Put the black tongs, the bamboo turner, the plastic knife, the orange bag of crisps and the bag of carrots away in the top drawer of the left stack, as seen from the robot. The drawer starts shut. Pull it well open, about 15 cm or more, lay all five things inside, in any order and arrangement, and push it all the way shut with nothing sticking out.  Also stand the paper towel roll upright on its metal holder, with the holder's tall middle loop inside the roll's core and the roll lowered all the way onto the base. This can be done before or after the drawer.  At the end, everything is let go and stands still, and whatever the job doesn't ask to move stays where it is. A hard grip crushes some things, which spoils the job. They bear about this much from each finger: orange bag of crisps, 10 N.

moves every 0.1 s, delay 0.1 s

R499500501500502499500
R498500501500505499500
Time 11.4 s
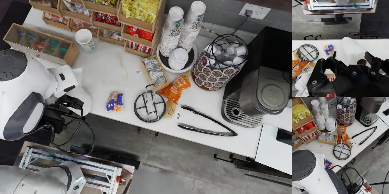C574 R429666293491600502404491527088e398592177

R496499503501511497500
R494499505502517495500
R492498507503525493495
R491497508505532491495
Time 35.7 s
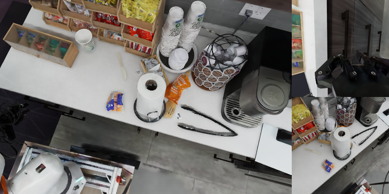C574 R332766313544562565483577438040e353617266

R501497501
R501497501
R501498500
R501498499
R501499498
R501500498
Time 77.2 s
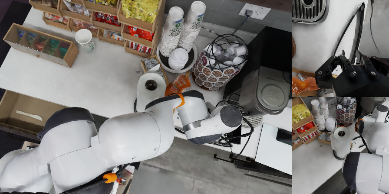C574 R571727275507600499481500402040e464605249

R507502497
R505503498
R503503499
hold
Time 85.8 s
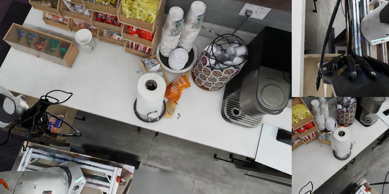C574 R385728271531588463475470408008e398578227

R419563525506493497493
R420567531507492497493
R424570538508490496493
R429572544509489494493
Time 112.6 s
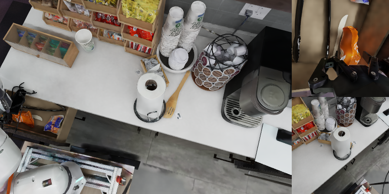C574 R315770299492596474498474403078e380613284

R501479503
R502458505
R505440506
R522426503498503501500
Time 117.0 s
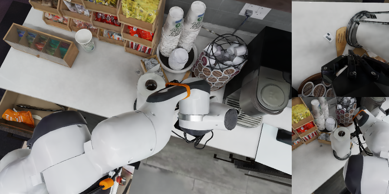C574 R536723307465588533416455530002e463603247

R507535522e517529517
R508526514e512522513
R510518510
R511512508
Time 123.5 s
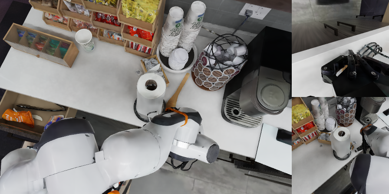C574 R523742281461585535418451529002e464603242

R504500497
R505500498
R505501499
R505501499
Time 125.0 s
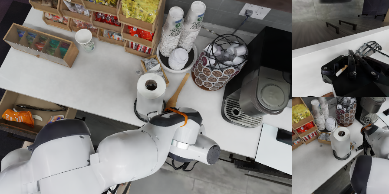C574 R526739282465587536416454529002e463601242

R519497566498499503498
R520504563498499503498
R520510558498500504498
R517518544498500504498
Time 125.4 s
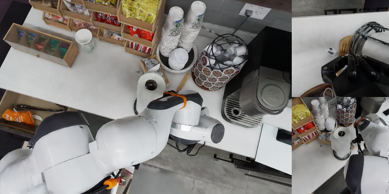C574 R531734300467587536415456528002e463603247

R514524533498500505498
R510525519498500505498
R507523511498500505498
R504519506498500504498
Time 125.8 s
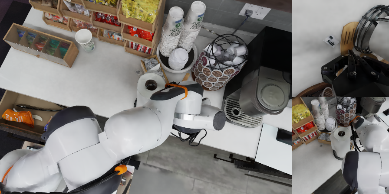C574 R534738309466587536415455528002e467609251

R503515505498500504498
R502511503499500503498
R501509502499500503498
R500508499499500503498
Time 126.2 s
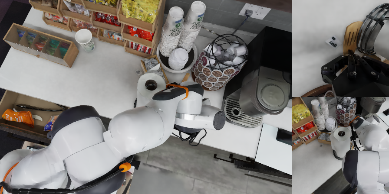C574 R535741309466587535415455528002e468611252

R499508496499500503498
R497508491499500503498
R495508486499500503498
R493508481499500503498
R490508478499500503498
R488508477499499503498
R487508477499499503498
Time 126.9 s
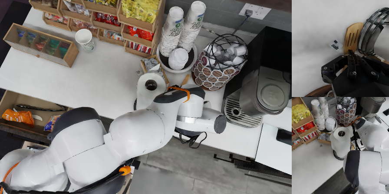C574 R535741306466587536416455529002e468611250

R487508482499499503498
R489508487498499503498
R490508491498499503498
R491508494
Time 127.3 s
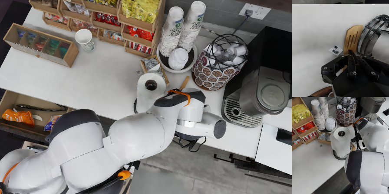C574 R534741302465587536416454529002e468610249

R491508494
R491508494
R491508494
R491508494
R490509490
R489509487
R487509482
R486509479
R486509477
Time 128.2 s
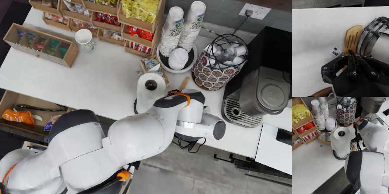C574 R533741301465587536416454529002e467609248

R486509476
R486509476
R486509476
R486509476
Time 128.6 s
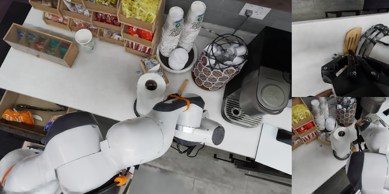C574 R531741296464586535416454529002e467607247

R486509477
R486509477
R486509477
R487509477
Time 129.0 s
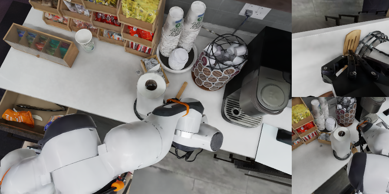C574 R529741291464586535417453529002e466605245

R487509478
R488509478
R489509478
R489509478
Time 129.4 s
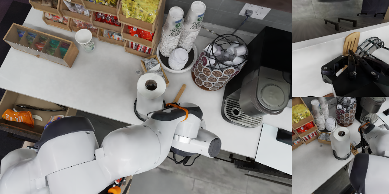C574 R526741286463586535417452529002e464603243

R490509477
R490509478
R491509479
R493509484
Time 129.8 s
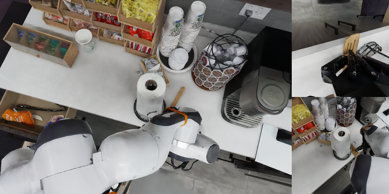C574 R524741281463586535417452529002e463602242

R495509488
R497509492
R498509494
R498509495
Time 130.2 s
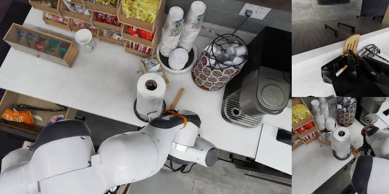C574 R523741279463586535417452529002e463601241

R498509495
R498509495
R498509495
R499499498
R500489502
R504487516
R508486531
R511489545
R514493554
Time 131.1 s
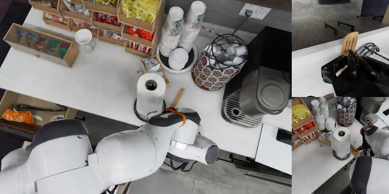C574 R523739282463586535416453528002e462600242

R514503547
R515514538
R514520523
R513521514
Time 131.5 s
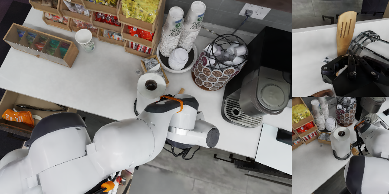C574 R525737294463587534416454527002e462602246

R513518509
R512515509
R512510507
R511508506
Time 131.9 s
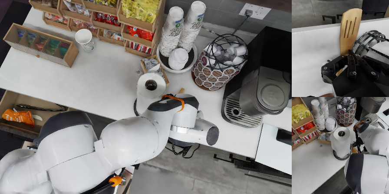C574 R525741294462586534416453527002e464604247

R510508502
R509508499
R508508494
R506508490
R504508486
R501508484
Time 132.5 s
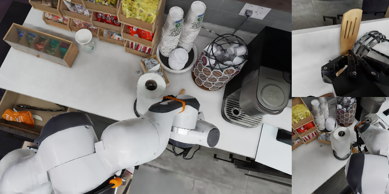C574 R526741293463586534416453528002e464604246

R499508482
R496508480
R495508479
R494508478
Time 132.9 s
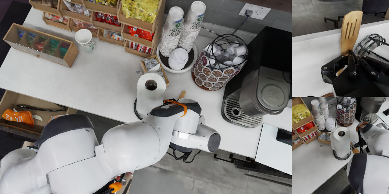C574 R527741289463586535417453529002e464604245

R493508478
R493508478
R493508479
R493508479
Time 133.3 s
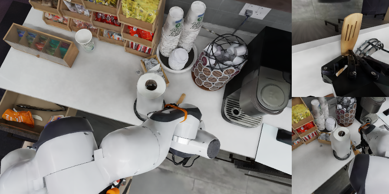C574 R525741284463586535417453529002e464603243

R494508482
R494508484
R495508486
R495508487
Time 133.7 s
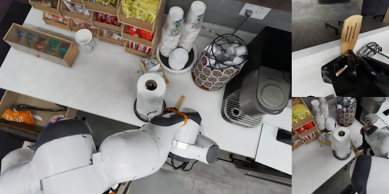C574 R524741281463586535417453529002e463602242

R497505491
R498501494
R499497496
R499493497
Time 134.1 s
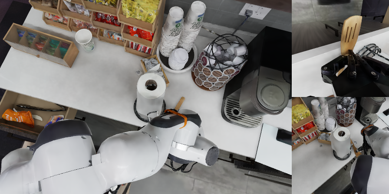C574 R524741279463586535417452529002e463601241

R499485494499500499516
R498477490499500499516
R496476479497500496533
R493477469496501494523
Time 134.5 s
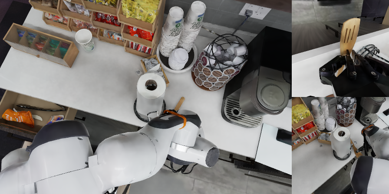C574 R524739277464587534416454529016e461599240

R489481464492501489539
R487485463490502483532
R485489470487502479536
R482491478486502478527
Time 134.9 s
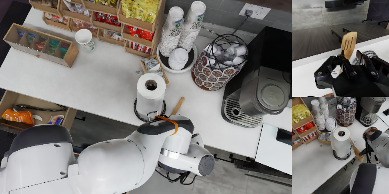C574 R523735266474593528412466533049e454593238

R483496491485502479523
R485500501486502481513
R489503507488502484507
R493505508490503487500
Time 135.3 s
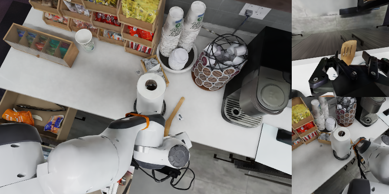C574 R518736262494599513407490536077e444587238

R498504506493503490500
R502502504495503492500
R504499502497503494500
R506497501498503496500
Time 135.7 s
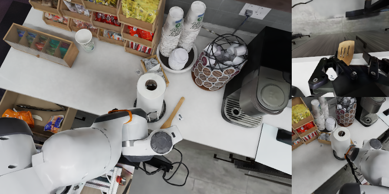C574 R515738264504600506407502536079e441586240

R506496501499503498500
R506496502500503499500
R506496502
R505496503
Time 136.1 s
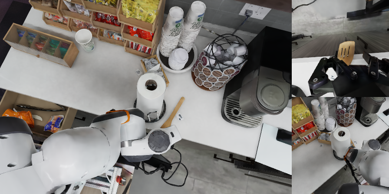C574 R516738264506600505407503537079e441586240

R505497503
R504498503
R503500502
R502501501
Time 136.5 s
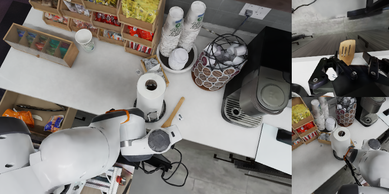C574 R517737264507600505408504539079e440586240

hold
hold
R500502499
R500502499
R500502499
R500502500
R500502500
R500502500
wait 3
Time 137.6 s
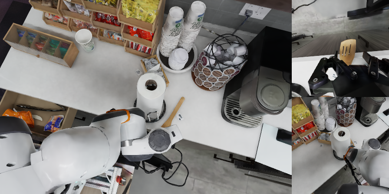C574 R517737264507600505408504539079e441586241

hold
hold
hold
hold
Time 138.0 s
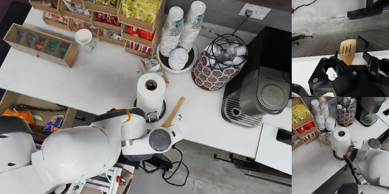C574 R517737264506600505408504539079e441586241

R502507502
R506514504500502500500
R507520506
R507524507
R506523506
R506521504
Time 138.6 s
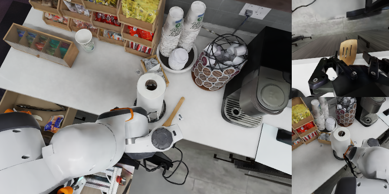C574 R517742265504600504408502540079e444588243

R506514502
R506508501
R506503501502500498460
R506501502502500497460
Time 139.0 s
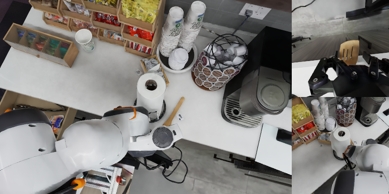C574 R518746266504600503409502541078e448591245

R504500501501500498460
R502501500500500499460
R500501500500500500460
R499501500500500500460
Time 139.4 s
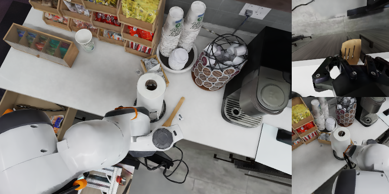C574 R519746266506600505409503541057e448591245

R499501500500500500460
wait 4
R498496499
R497490498
R496482494
R495474490
R494470489
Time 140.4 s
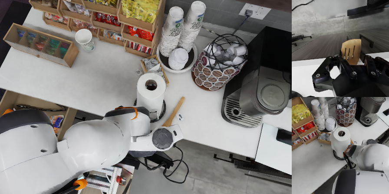C574 R520745266506600505409504541057e448591245

R490468489
R488474493
R487480497
R487485499
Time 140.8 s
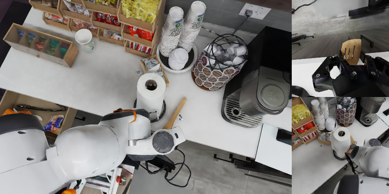C574 R521740263508600505409505540057e445589242

R488488499
R489489498
R490489498
R491489499
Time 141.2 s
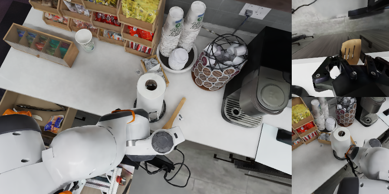C574 R520739263507600505408504540057e444588242

R494491500
R496495500
hold
hold
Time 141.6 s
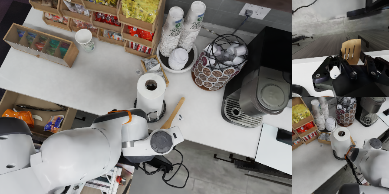C574 R517736263506600505409503541057e441586240

R502503500
R502503500
R503503500
R503503500
R503503500
R503503500
R503503500
R503502500
R503502501
R504501501
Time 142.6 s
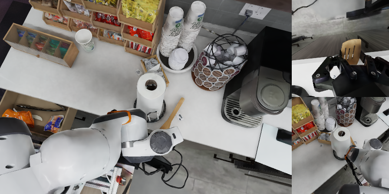C574 R517737263505600505409503541057e441586240

R503500501
R503500501
hold
hold
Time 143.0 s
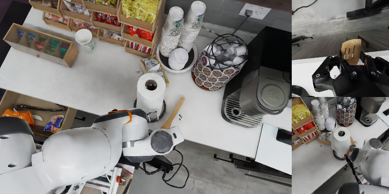C574 R518737263505600505409503541057e441586240

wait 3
R501492489496503500490
R502484479491506501490
R500468461482510503490
R496453450477513505490
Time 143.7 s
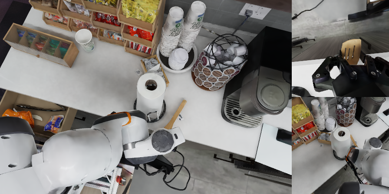C574 R519736259506600498410506543057e440586240

R486438443472513505490
R478429440469511504490
R464426443467505503490
R453427448467500502490
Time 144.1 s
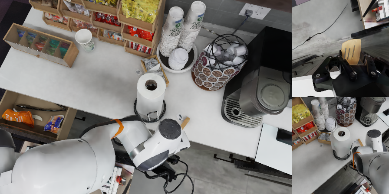C574 R517722241499595468413515548057e433582234

R441431457469493502490
R431435464471488502490
R420441475475480504490
R413446483479474505490
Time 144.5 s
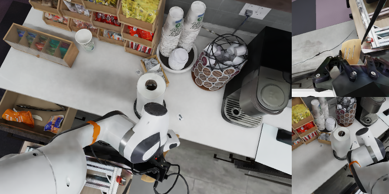C574 R504702228499578438409526534057e420578223

R412456498486469508490
R414465507491465511490
R422477518498463514490
R427486525503463517490e463531413
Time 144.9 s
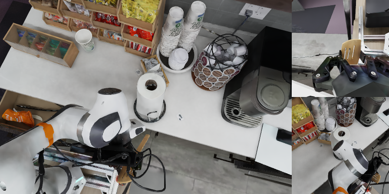C574 R481690231513567427402520501057e404579208

R433496532507464520490e481532418
R438501537510465522490
R440507540511466523490
R440509541510466524490
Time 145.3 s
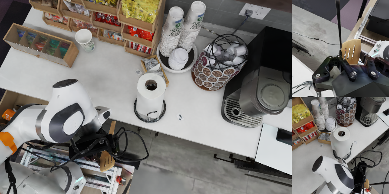C574 R464688243524575438406503467057e398584190

R439513543510467525490
R438517545510467526490
R435524547510468527490
R433529547510469529490
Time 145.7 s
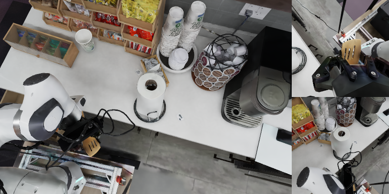C574 R447691257523586454423487438057e404588182

R429535545508471530490
R427540542506473530490
R424545538504478526490
R423548534502481522490
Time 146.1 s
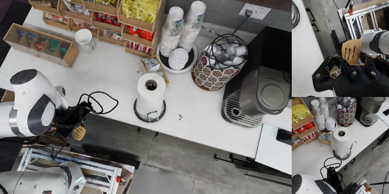C574 R427700272509594468449477417057e414586185

R422550528500485516490
R422551523498487511490
R422552519498491506490
R423553517498493502490
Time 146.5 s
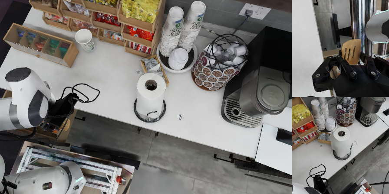C574 R404714282499596472467473410057e419580204

R425552518500496499490
R426551519502498497490
R431550521509502495490
R435549522516504494490
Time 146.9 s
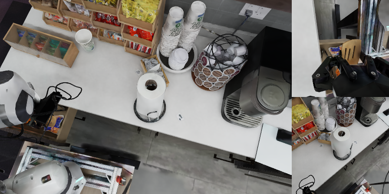C574 R382727287499597476472477407057e410577227

R448552520519506495490
R459554516518507495490
R476556510512509497490
R487557506506511499490
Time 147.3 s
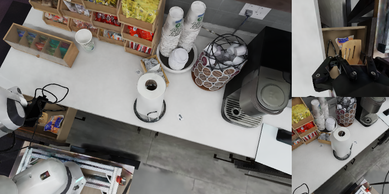C574 R366741293504600495467497406057e397581244

R495555506502512500490
R498553508501513501490
R498550507501512501490
R498548506501511502490
